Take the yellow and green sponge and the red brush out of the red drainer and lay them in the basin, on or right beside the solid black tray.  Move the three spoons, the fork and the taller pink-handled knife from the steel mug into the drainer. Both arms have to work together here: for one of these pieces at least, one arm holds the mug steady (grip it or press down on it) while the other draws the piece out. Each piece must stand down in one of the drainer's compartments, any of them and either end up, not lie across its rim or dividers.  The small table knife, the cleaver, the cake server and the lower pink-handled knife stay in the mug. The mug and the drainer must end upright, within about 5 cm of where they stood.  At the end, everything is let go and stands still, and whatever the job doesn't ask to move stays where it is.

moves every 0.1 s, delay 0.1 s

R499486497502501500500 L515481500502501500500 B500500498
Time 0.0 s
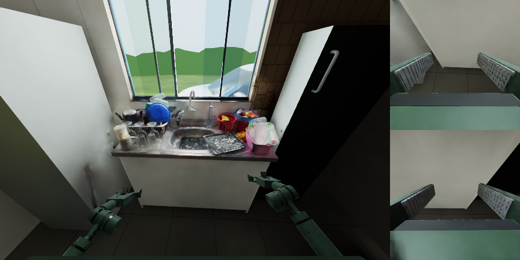C532 R606689395500566575600502498086e613644255 L394705377500568573600500500087e389647237 E500532

R498471494504501500500 L530462500504502499500
R497469494504501500500e516498494 L535459500505503499495
R497471494504502499500e521497496 L535458501505503500495
R499471494504501498500 L534458501504502499493
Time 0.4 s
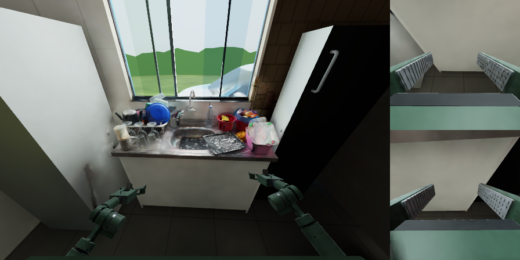C532 R605676393503562579600501495086e615644253 L408687377503563578600500496083e396647236 E500532

R497469494504501500500 L535458500504502499500
R497469494504501500500 L533459501505503499500
R496470495504501499500e512497500 L533459501505503499500
R497470495504501499495e513497501 L533459500505502499500
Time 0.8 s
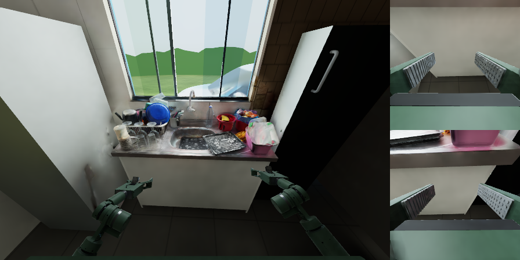C532 R604663390505557582600501494086e617644252 L423669377507557582600499492080e404647238 E500532

R498468494504501499495 L534457501505502499500
R497468494504502500495 L535457501504502499494
R497468494505501500500 L535456501505503499494
R497469494505501500500e503499502 L534457501505503499493
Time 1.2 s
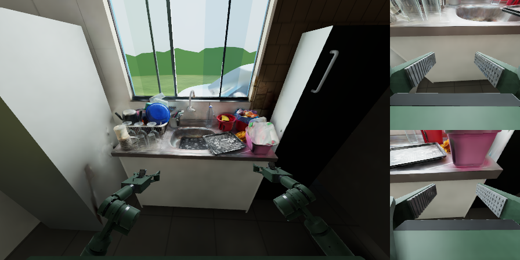C532 R604649387507551586600500492081e619643252 L439650377510551585599499489074e415646242 E500532

R497471494504501500500 L534458501505502499500
R497469495504501499500 L534456501505502499500
R497467494504502499500 L534457501505503499500
R497468494504501500500 L534457501505503500495
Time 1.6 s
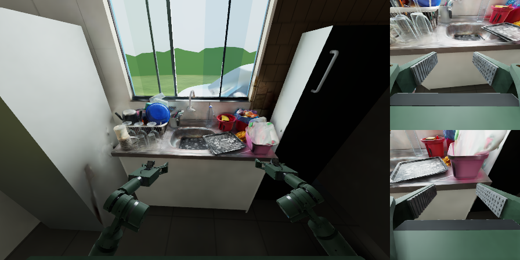C532 R603635384510546588599500489081e618643254 L454632378514545588599499485072e425643248 E500532

R497468494505501500500 L534457500504502499495
R497468494505501499500 L534457501505502499495
R496470495504501500500 L534458501505503499500e511489525
R497469495504501500500 L533458501505503499500e509488529
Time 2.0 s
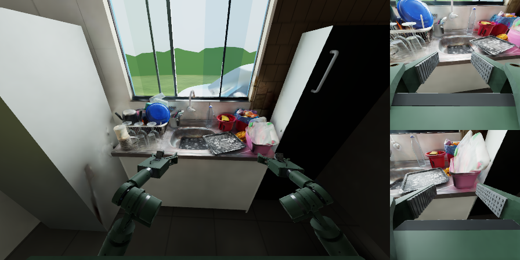C532 R602623382511541591599500487081e617642258 L467616378517539590598499482067e433639255 E500532

R497468494504501499500e500495517 L533455501505502499500
R497469494504501499500e500494518 L534456500505502499495
R497469495504501500500 L534456500505503499495e511481530
R497468495504501500500 L533457500505502499494e508479534
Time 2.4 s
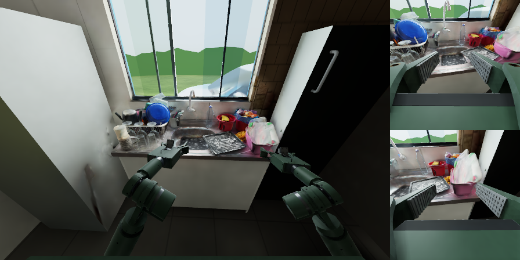C532 R601610379514536592599500485081e615640264 L482597378521533592597499478064e440632265 E500532

R497467494505501499500 L533454501506502500500
R498482497503501499500 L519474501503502500500
R498496500 L504494500e499496508
Le497499506
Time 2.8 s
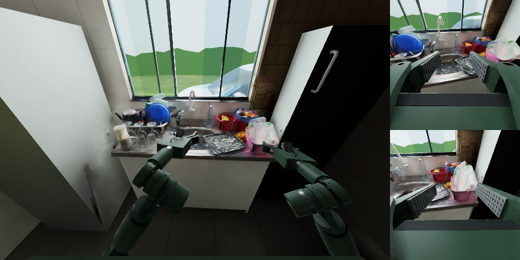C532 R600600377515531594599500484081e613638270 L493584378524527593597500475060e443625274 E500532

Re505499501
Re505499501
hold
hold
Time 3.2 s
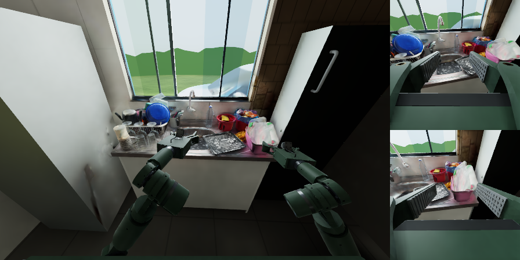C532 R600600377515531594599500484081e613638271 L493584378524527593597500475060e442625276 E500532

B505502500
B510503501
B514504500
B517506500
B518506500
B518506500
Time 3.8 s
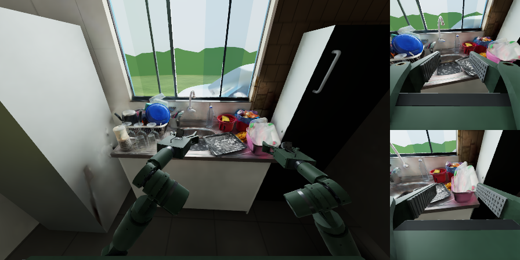C532 R600598378516531594599500483081e613636270 L493581379525527593597500474060e442623276 E500532

B518506500
B518506500
B518506500
B518507500
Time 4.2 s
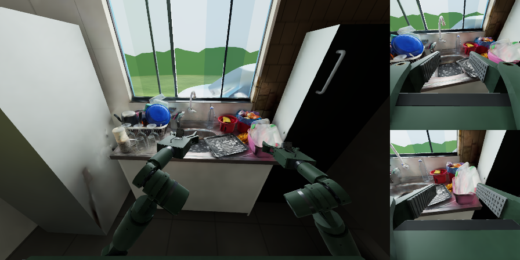C532 R599598379516531594599500483081e612636272 L492581380525527593597500474060e441623277 E500532

B518507500
B518507501
B518506501
B518506500
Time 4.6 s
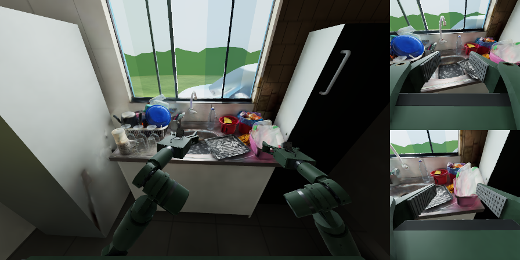C532 R599600379515531594599500484081e613638272 L492583379524527593597500475060e442625276 E500532

B518506500
B518506500
B518506500
B518506500
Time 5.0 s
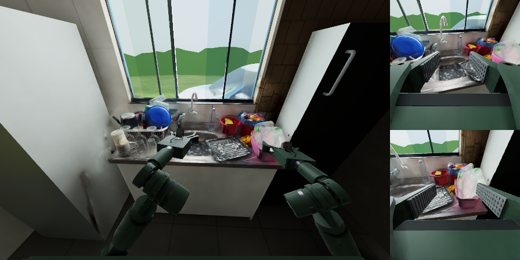C531 R599597378516531594598500483081e611635271 L492581380525527593597500474060e440622277 E500532

B518506500
B518506500
B518506500
B518506500
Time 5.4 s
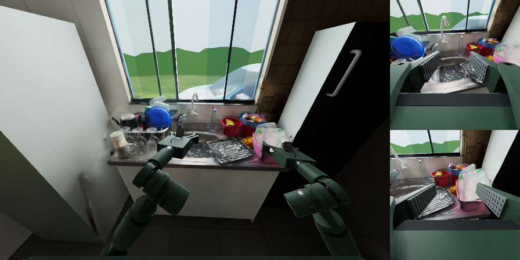C532 R598599381515531594599500485081e612637274 L491583381523527593597500476060e441624277 E500532

B518507501
B518507501
B518507500
B518506500
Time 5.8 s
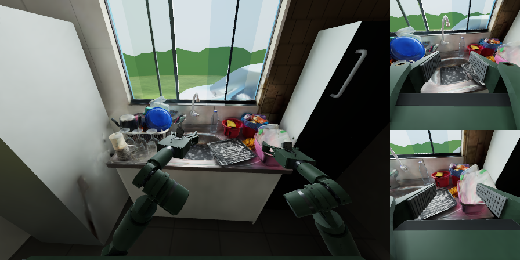C533 R598599376516531594599500483081e611637269 L491583378525527593597500474060e440624275 E500532

B518506500
B518506500
B518506500
B518506500
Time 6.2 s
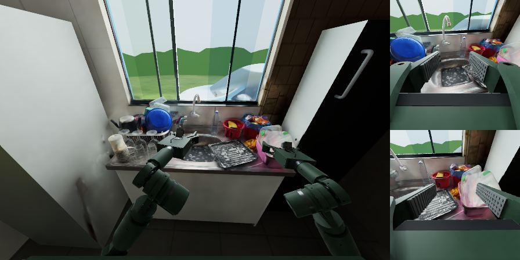C532 R601599378516531594599500483081e614637271 L494583380525527593597500474060e443624277 E500532

B518506500
B518506500
B518506500
B518506501
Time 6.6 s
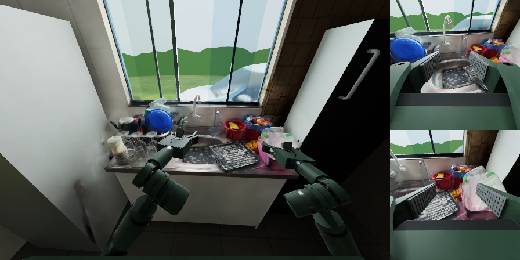C532 R599595379516531594599500483081e612633272 L492579381525527593597500474060e441620278 E500532

B518507501
B518507500
B518507500
B518506500
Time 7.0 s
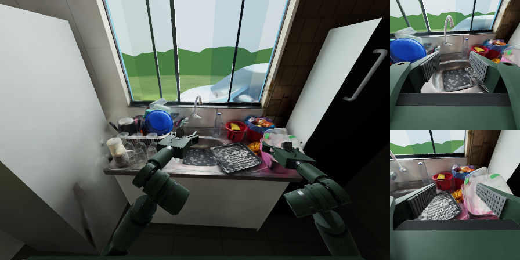C532 R598598377516531594599500483081e611636270 L491582379525527593597500474060e440624276 E500532

B518506500
B517506501
B517506500
B517506500
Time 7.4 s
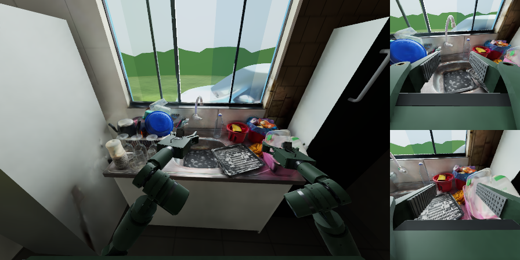C532 R601599377517531594598500483081e613637270 L494583379525527593596500474060e442624276 E500532

B518506500
B518506500
B518506500
B518506500
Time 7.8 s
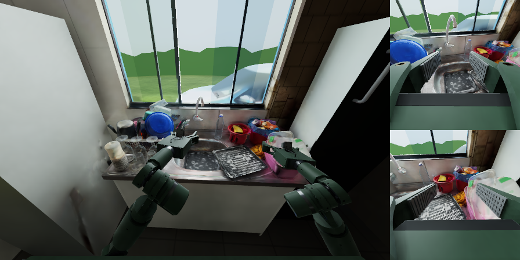C532 R601598379517531594598500483081e613636272 L494581381525527593596500474060e442623279 E500532

B518506500
B518507501
B518507501
B518507500
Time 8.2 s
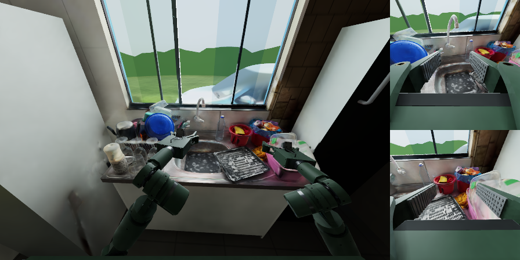C532 R599600380515531594599500484081e613638273 L492583380524527593597500475060e442625276 E500532

B518506500
B518506500
B518506500
B518506500
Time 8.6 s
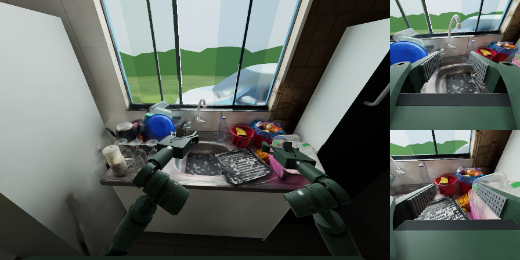C532 R602597377516531594599500483081e615635270 L495581378525527593597500474060e444622275 E500532

B518506500
B518506500
B518506501
B518506501
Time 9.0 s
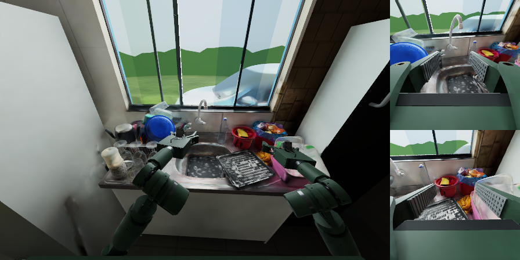C532 R599599377516531594599500483081e612637270 L492583378524527593597500475060e441624275 E500532

B518506500
B518507500
B518507500
B518507500
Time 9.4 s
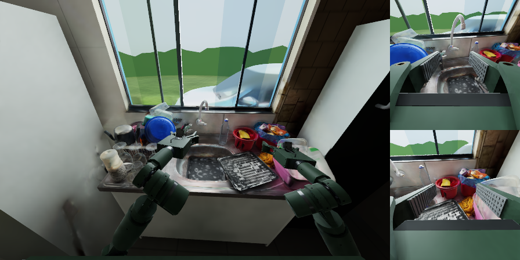C531 R601598379516531594599500484081e614636272 L493582379524527593597500475060e443623276 E500532

B518506500
B518506500
B518506501
B518506501
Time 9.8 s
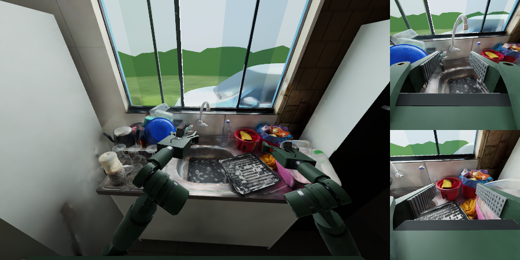C532 R600600378515531594599500484081e613638271 L493583379524527593597500475060e442625275 E500532

B518506500
B518506500
B518506500
B518506500
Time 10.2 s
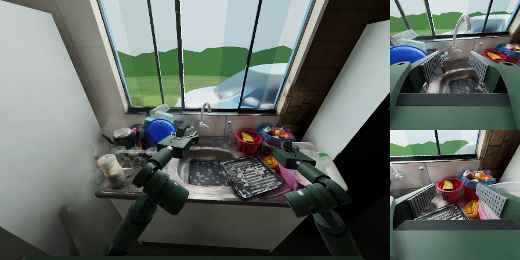C532 R598599378516531594599500483081e611637271 L491583380525527593597500474060e440625277 E500532

B518506500
B518506500
B518507500
B518507501
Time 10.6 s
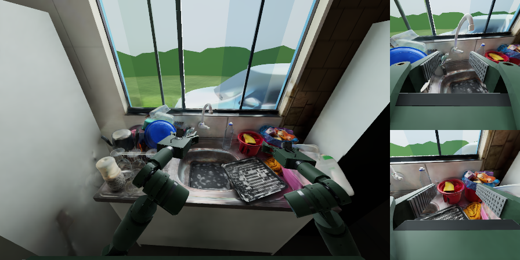C532 R599600379515531594599500484081e613639272 L492584379524527593597500475060e442626276 E500532

B518507500
B518506500
B518506500
B518506500
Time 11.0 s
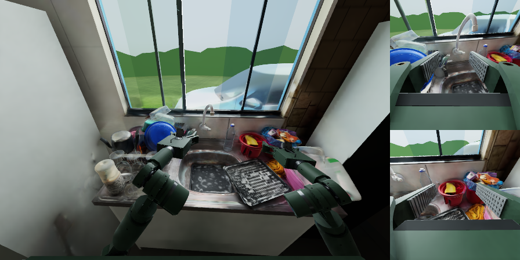C532 R599598379514531594599500485081e614636272 L492582379523527593597500476060e443623275 E500532

B518506501
B518506501
B518506500
B518506500
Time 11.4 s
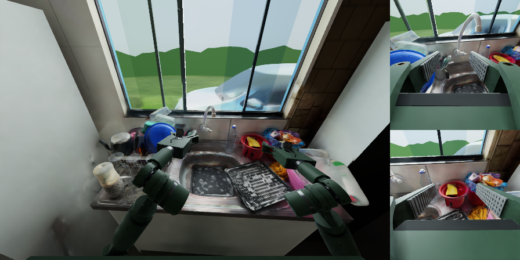C533 R603601375516531594599500483081e616639268 L496585377525527593597500474060e445626274 E500532

B518506500
B518506500
B518507500
B518507500
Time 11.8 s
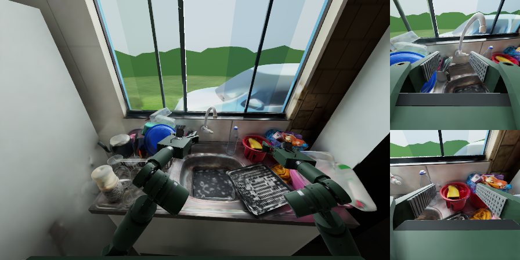C532 R600599376517531594598500483081e613637269 L493583378525527593597500474060e442624276 E500532

B518507500
B518506501
B518506500
B518506500
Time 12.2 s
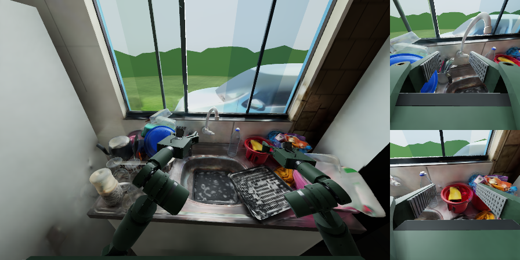C532 R598598379515531594599500484081e612636272 L491582380524527593597500475060e441623277 E500532

B518506501
B518506500
B518506500
B518506500
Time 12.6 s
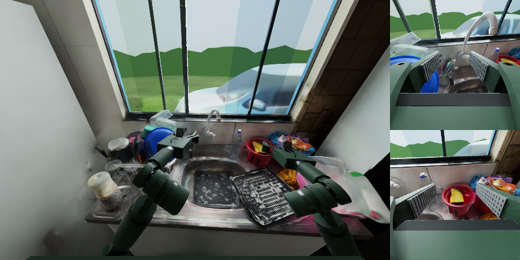C532 R599599377517531593598500482081e611637270 L492583380526527593596500473060e440624278 E500532

B518506500
B518506500
B518506501
B513505500
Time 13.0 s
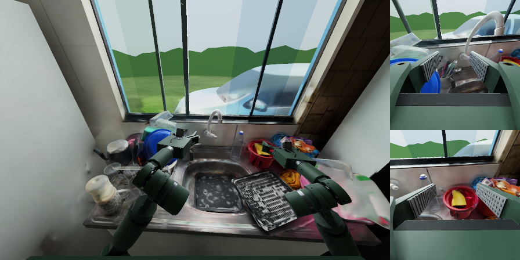C533 R599601376516531594599500484081e613639269 L492584377524527593597500475060e442626273 E500532

B508504500
hold
hold
hold
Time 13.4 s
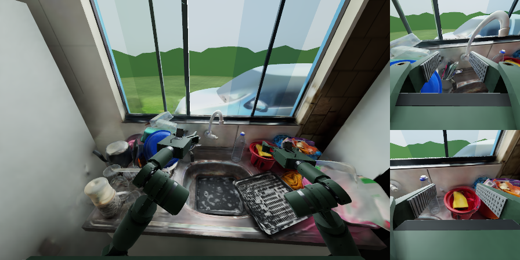C532 R601600378516531594599500484081e615638271 L494584379524527593597500475060e443625276 E500532

hold
R502507504498499500500e503500499
R507526515493497499500e509499499
R513545523488495499500e514498499
R518552524486494501500e516498499
R518545519488495503500e515497499
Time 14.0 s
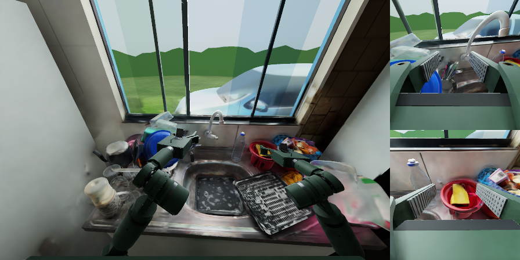C532 R605618387508546588600498492081e619638270 L494584379524527593597500475060e443625276 E500532

R513527510493497503500e510498499
R506510504497499501500e504499499
R501502501
hold
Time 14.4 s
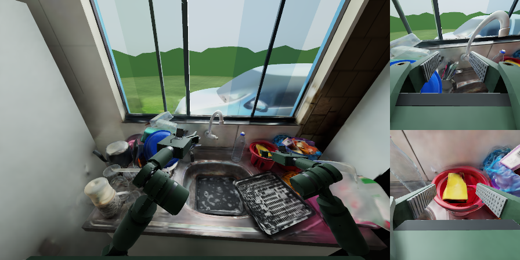C532 R608624389505552585600500494081e622637270 L494584379524527593597500475060e443625276 E500532

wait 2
R500503504
R500505508
R501506509e519494499
R501507509e523493499
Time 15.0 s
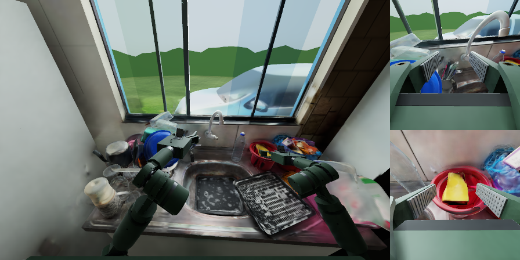C532 R608626392505552585600500494081e623637271 L494584379524527593597500475060e443625276 E500532

R501507508
R500506509
R500506509
R500506509e511496500
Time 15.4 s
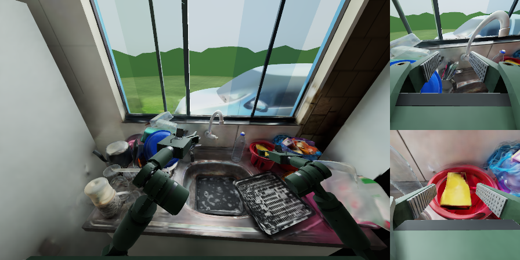C532 R608629396505552585600500494081e628635271 L494584379524527593597500475060e443625276 E500532

R500506509e513495500
R502506509501499500500
R501504505501499500495
R501502500500500499495
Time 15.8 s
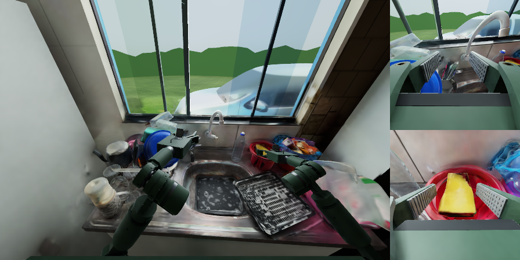C532 R608631400504551586600500495080e631633272 L494584379524527593597500475060e443625276 E500532

R500500500500500500489
R500500500500500500489
R500500500500500500489
R500500500500500500489
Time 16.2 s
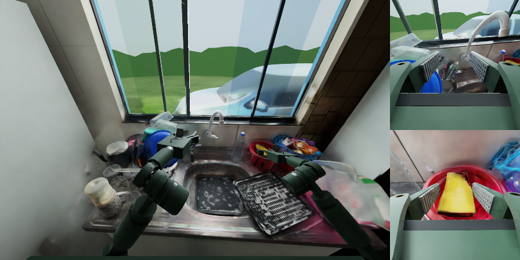C532 R609631400504551586600500495064e631634271 L494584379524527593597500475060e443625276 E500532

R500500500500500500489
R500500500500500500489
R500500500500500500491
R500500500500500500495
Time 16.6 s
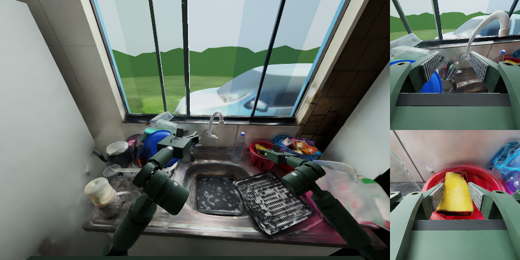C532 R609631400504551586600500495049e631634271 L494584379524527593597500475060e443625276 E500532

hold
hold
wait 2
R500488500
R499476500
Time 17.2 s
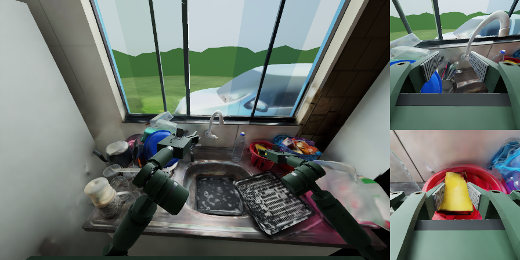C532 R609631399504551586600500495046e631633272 L494584379524527593597500475060e443625276 E500532

R493471496
R487470490
R478468484502500500500e495491517
R472466480e491491518
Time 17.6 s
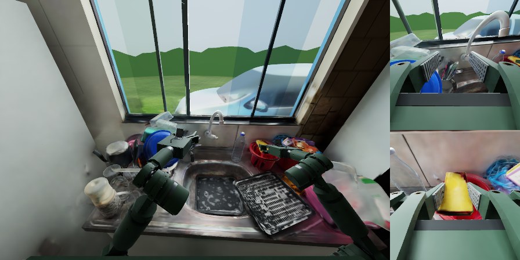C532 R603617395505551586600500495046e628629281 L494584379524527593597500475060e443625276 E500532

R472467479502499500500
R471467480
R472468479502499500500
R471467479
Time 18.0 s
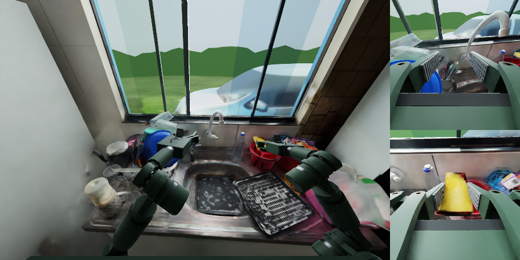C532 R591603385504549587600499496046e620624290 L494584379524527593597500475060e443625276 E500532

R471468480502499501500
R471467480
R484481489
R495494499
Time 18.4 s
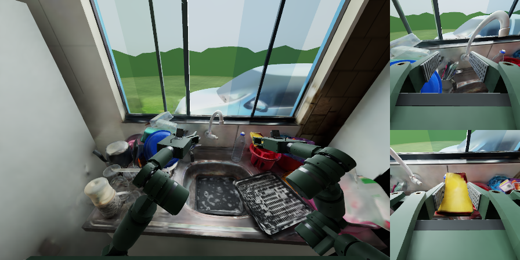C532 R581592377503547588600500497046e611618298 L493584379524527593597500475060e443625276 E500532

hold
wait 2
R494507502e499504496
R478528508498500500500e496513488
R459556513495498499500e490523479
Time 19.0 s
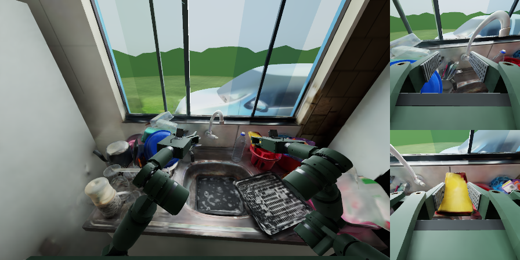C532 R576597379503548588600500496046e609621295 L494584379524527593597500475060e443625276 E500532

R441581510494496499500e486530469
R428600499493495499500e484532461
R420610483493492498500e482531457
R418607468493489499500e483527456
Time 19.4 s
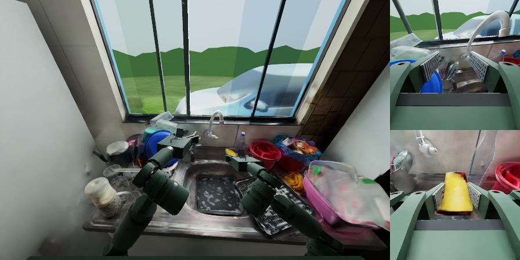C532 R550631380497555584600499504046e604631284 L494584379524527593597500475060e443625276 E500532

R425596457494489500500e484521459
R440575456495490500500e488515466
R464544470496493500500e492508480
R488515489e497503493
